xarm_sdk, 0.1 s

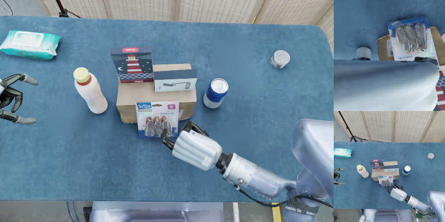R 341 -65 148, 62 7 -78, 4 99 13, 95, tips -15 79 127, -23 162 129, -26 82 77, -42 82 68, -57 81 56. L 400 340 186, 18 -82 -53, 98 9 19, 88, tips 9 77 129, 23 154 139, 34 77 102, 40 80 69, 56 80 59. Camera 148 7 758, 38 -3 -92, 2 -100 4
right.set_servo_cartesian([341.2, -65.1, 147.6, 170.8, 37.6, 172.0])
right.set_gripper_position(796)
right.move_thumb(-15.4, 79.3, 126.7)
right.move_index(-23.1, 161.7, 129.5)
right.move_middle(-26.3, 82.1, 77.3)
right.move_ring(-41.9, 82.0, 68.3)
right.move_little(-56.7, 80.9, 56.2)
left.set_servo_cartesian([399.5, 339.5, 185.7, 160.4, 55.4, 79.2])
left.set_gripper_position(705)
left.move_thumb(9.4, 76.9, 129.5)
left.move_index(22.9, 154.0, 138.9)
left.move_middle(33.6, 77.3, 102.0)
left.move_ring(39.8, 80.2, 69.2)
left.move_little(55.6, 80.3, 58.7)

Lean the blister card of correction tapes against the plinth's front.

right.set_servo_cartesian([339.8, -99.0, 161.5, 166.9, 35.3, 166.1])
right.set_gripper_position(848)
right.move_thumb(-15.4, 79.5, 126.7)
right.move_index(-23.1, 161.6, 129.5)
left.set_servo_cartesian([399.5, 339.4, 185.4, 160.6, 55.4, 79.3])
left.set_gripper_position(740)
left.move_thumb(9.4, 77.7, 129.1)
left.move_index(22.9, 153.9, 138.9)
